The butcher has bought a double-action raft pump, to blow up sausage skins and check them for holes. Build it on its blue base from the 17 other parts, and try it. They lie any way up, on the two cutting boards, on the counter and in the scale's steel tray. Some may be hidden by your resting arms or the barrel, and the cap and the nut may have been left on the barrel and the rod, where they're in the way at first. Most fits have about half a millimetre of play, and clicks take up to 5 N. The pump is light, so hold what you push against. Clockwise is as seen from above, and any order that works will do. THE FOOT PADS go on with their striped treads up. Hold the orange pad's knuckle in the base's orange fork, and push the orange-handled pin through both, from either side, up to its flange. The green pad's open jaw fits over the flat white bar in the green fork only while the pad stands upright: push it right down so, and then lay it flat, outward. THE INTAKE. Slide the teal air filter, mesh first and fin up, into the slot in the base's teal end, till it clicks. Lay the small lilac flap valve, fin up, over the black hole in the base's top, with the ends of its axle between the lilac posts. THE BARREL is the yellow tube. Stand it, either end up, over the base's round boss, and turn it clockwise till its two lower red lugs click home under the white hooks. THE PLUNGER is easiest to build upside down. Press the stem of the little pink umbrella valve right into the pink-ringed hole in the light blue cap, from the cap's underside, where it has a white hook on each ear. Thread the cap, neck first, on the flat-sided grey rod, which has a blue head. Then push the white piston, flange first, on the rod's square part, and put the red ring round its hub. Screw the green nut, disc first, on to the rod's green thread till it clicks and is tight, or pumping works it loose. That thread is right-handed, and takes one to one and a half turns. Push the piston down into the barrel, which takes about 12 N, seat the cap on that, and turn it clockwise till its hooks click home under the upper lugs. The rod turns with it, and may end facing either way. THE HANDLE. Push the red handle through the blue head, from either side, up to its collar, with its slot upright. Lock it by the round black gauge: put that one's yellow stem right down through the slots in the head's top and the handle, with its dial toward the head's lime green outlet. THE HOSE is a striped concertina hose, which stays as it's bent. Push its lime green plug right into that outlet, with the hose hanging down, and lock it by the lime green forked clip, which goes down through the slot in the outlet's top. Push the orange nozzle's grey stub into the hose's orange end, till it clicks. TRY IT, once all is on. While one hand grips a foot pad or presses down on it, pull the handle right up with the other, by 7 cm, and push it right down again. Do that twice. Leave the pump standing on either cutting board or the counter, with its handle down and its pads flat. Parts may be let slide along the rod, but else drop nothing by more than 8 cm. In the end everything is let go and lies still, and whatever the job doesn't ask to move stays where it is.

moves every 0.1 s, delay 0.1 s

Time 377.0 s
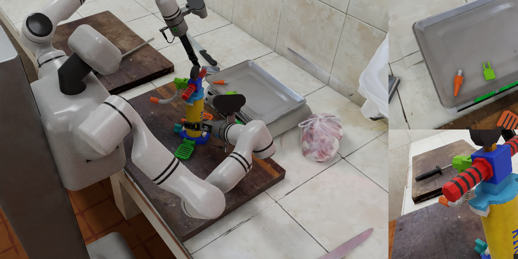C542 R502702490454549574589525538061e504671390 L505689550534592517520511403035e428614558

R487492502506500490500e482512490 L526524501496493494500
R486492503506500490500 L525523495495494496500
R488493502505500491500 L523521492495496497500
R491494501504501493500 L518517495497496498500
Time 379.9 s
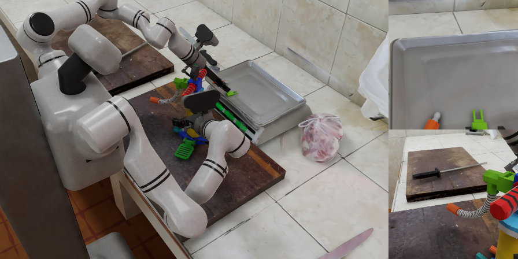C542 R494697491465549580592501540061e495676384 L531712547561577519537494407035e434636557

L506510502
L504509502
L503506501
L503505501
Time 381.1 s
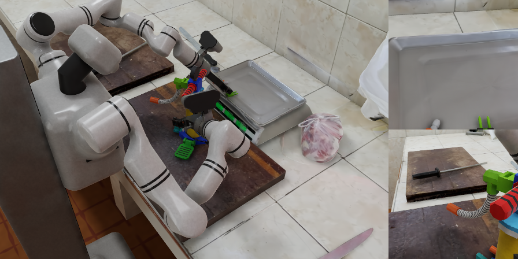C542 R494697491465549580592501540061e495676384 L536718549563575520537494407007e436642555

hold
hold
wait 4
L500500500500500500528
L500500500500500500528
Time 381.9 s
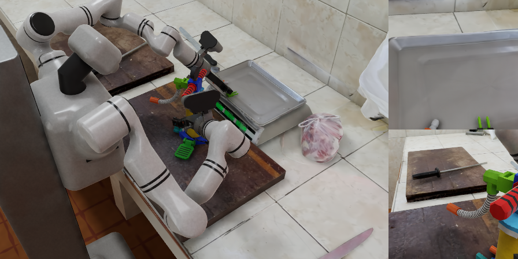C542 R494697491465549580592501540061e495676384 L536718548563575520537493407012e436642554

L500500500500500500519
hold
hold
hold
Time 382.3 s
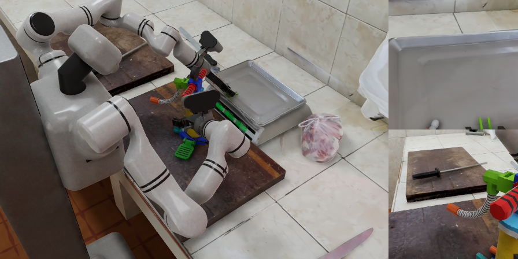C542 R494697491465549580592501540061e495676384 L536718548563575520537493407035e436641555

hold
L495490500498500501500
L491479499497499503500
L508477511495496506500
L524484519493495509500
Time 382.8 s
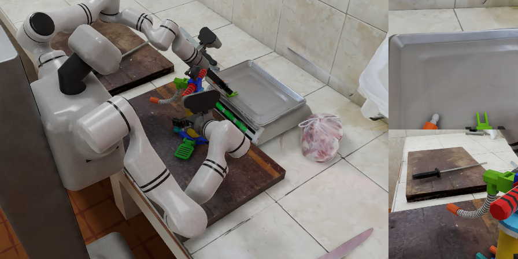C542 R494697491465549580592501540061e495676384 L534714548559579517538492408035e436638555

L521490515495494505500
L504495500498499508500
L491498493501506513500
L486492491501505511500
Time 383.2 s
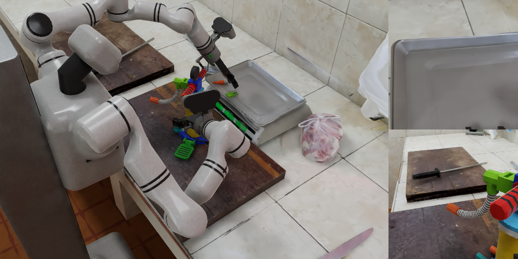C542 R494697491465549580592501540061e495676384 L538711552548586515540494409035e444634547

L482492489501505508500
L483493491501505506500
L490494496501503504500
L492494497499500501500
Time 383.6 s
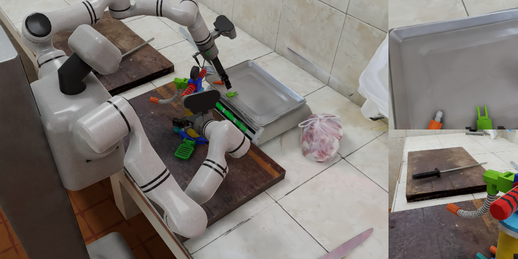C542 R494697491465549580592501540061e495676384 L531709548538591513534499406035e445630545

L492494496498499498500
L491495498498499498500
L493496501499499498500
L495496501499499498500
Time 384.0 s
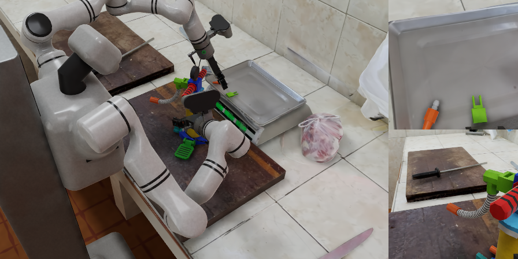C542 R494697491465549580592501540061e495676384 L528708545539591511535496406035e443629549

L495496500499499498500
L495496500
L495496500499499498500e492504508
L497497501e495505505
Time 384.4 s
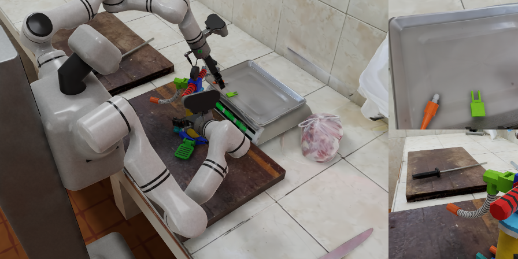C542 R494697491465549580592501540061e495676384 L525707544541591510536494407035e440628552

L498500503
L500500503
L501499502
L501499502
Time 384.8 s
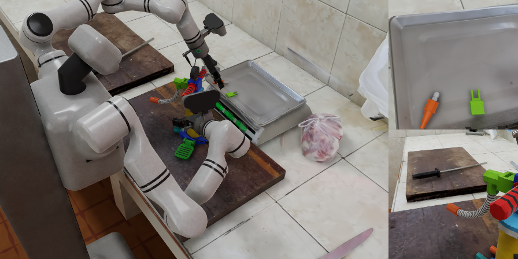C542 R494697491465549580592501540061e495676384 L525706544542590509537493407035e439629553

L501499502
L500499502
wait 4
L508495501504504505500
L515491501508508509500
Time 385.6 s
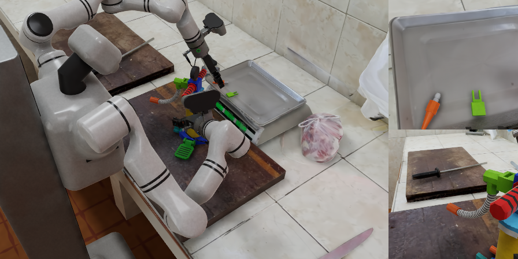C542 R494697491465549580592501540061e495676384 L525706546540591510536495407035e439629552

L521495501506503500500
L519504505504499491500
L510513510502497487500
L504515506500495485500
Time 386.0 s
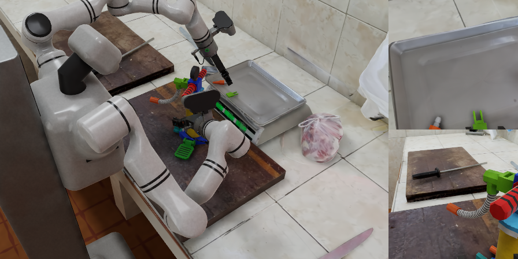C542 R494697491465549580592501540061e495676384 L533705548545588517534501406035e443629548

L497519498500496486500
L494519492501498488500
L494516490501499491500
L499514494501500495500
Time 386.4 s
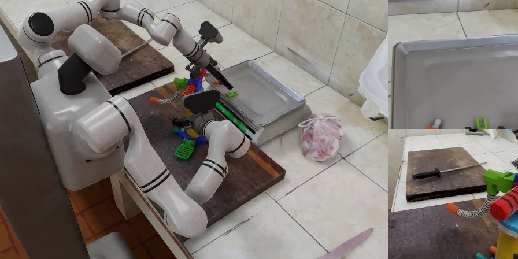C542 R494697491465549580592501540061e495676384 L533711548560577521540494408035e436636555

L503513496
L504511498500500499500
L503509499e499513498
L501508499e499511499
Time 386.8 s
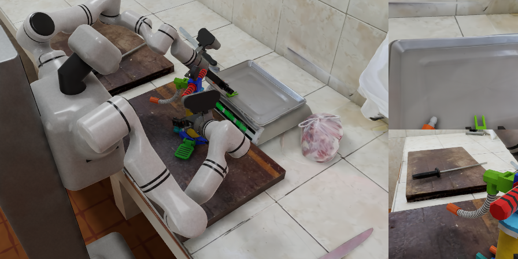C542 R495697491465549580592501540061e495676384 L534714547563575521539493408035e435640555

L501507499
L503506501
L505506500
L504506500
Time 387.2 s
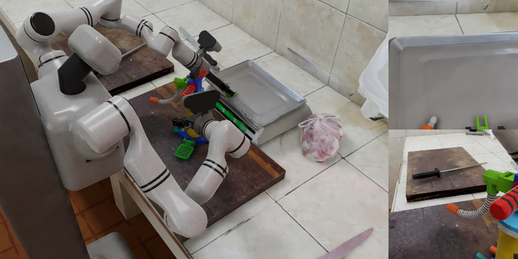C542 R495697491465549580592501540061e495676384 L535716547563575521539493408035e435643554

L502504499499500500473
L500502499499500500473
L499502498500500500483
L499502499
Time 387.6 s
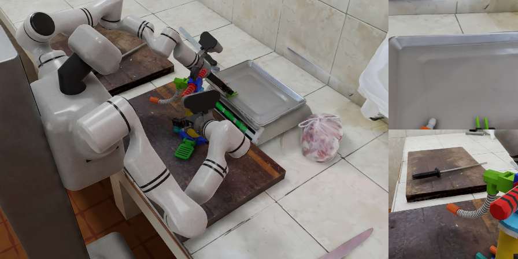C542 R495697491465549580592501540061e495676384 L536718548563574521540492409009e436644554

L499501498
L499502498
L499502498
hold
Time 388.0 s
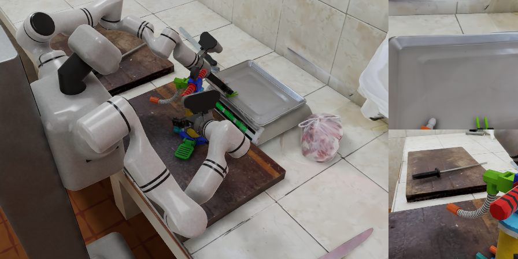C542 R495697491465549580592501540061e495676384 L536718547563574521540492409007e436644554

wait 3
L499498499504507501500
L499497498509514502500
L499497500505509501526
L500497501501502499526
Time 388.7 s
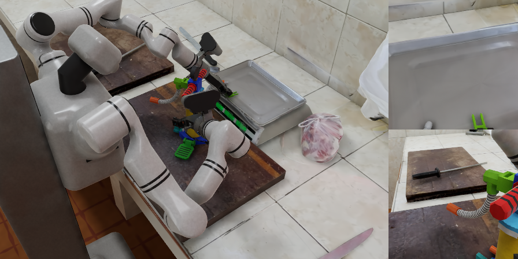C542 R495697491465549580592501540061e495676384 L535718546564574519530499405007e435643554

L501498501500500499517
hold
L501499501
L501498502
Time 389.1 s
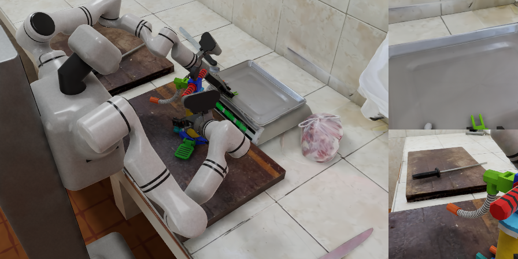C542 R495697491465549580592501540061e495676384 L535718546565574519528500404032e435642555

L500499501
L500501501
L501504501
L500506500
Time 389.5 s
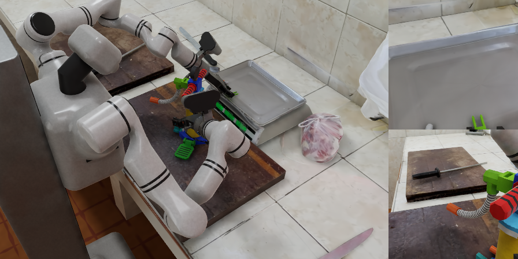C542 R495697491465549580592501540061e495676384 L536718547565574519528500404032e435642555

L499506499
L499504499500500500476
L500502500500500500476
L500501500500500501485
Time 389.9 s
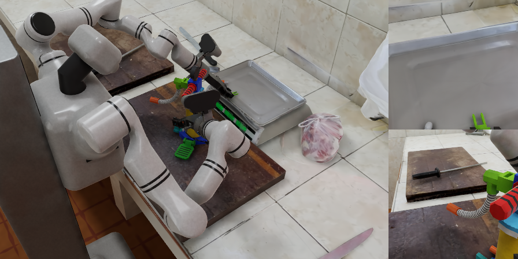C542 R495697491465549580592501540061e495676384 L536719547565574519528500404023e435643555

L500501500500500501488
L500501499500500500488
L499501499500500500488
hold
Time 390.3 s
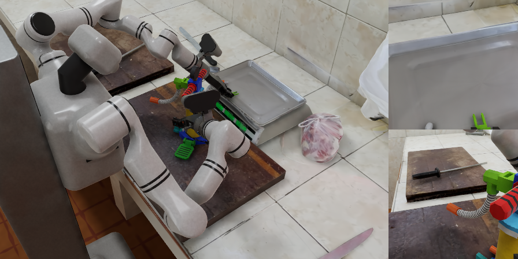C542 R495697491465549580592501540061e495676384 L536719547565574519528500404022e435643555

hold
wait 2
L499484506498499501490
L499467512496498501490
L503463519492492501490
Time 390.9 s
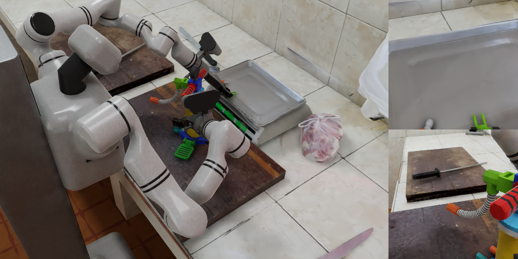C542 R495697491465549580592501540061e495676384 L534717547563576517529498404022e435641555

L505471519488488503490
L494470512487494504490
L483463505488500502490
L472463499494508499490
